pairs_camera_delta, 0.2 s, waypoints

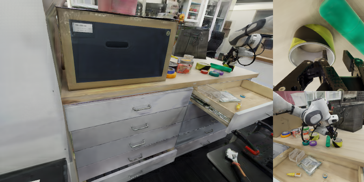R 783 -241 1160, -5 62 78, -99 -12 3, 31. Camera 311, 10 -88 -47

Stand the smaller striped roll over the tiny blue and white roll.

position x=+1 y=+6 z=+16 rotation rx=+0.1 ry=+0.3 rz=+0.4 grip=-1
